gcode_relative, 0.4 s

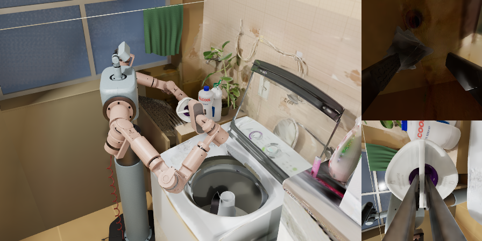R 355 -198 723, -8 93 -35, 12 -34 -93, 7. L 524 269 82, 5 -2 -100, 99 13 4, 81. Camera 115 -1554 1603, 11 82 -56, 99 -14 0

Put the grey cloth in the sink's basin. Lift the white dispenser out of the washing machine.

T1 G91 G1 X0.0 Y0.0 Z0.0 A0.0 B0.0 C0.0 S0.0
T2 G91 G1 X0.1 Y-0.3 Z2.8 A0.8 B0.1 C-1.8 S81.6
